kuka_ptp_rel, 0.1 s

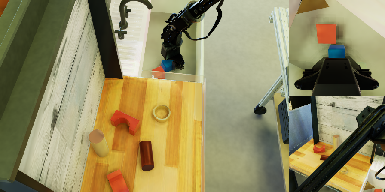R joints -29 55 3 2 32 -66, 314 -184 20, -1 0 -100, 57 -82 0, 29. Camera 332 314 683, 7 -49 -87, -99 -13 0

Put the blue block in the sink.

PTP_REL {A1 0.04, A2 0.00, A3 -0.13, A4 -0.21, A5 0.30, A6 0.10}
GRIP(20.7)
